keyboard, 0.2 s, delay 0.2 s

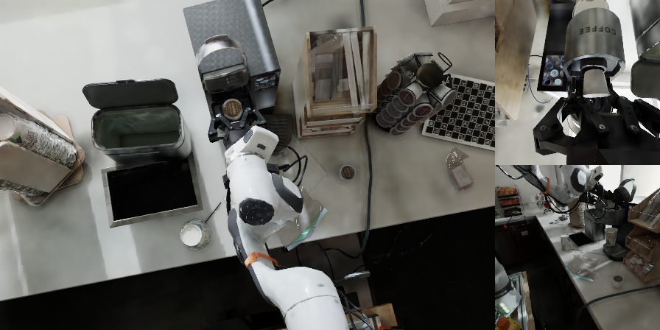R -43 1231 334, -16 59 79, -98 2 -21, 51. Camera 1572, 0 99 16, 100 0 0

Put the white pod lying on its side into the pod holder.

> f6 x40
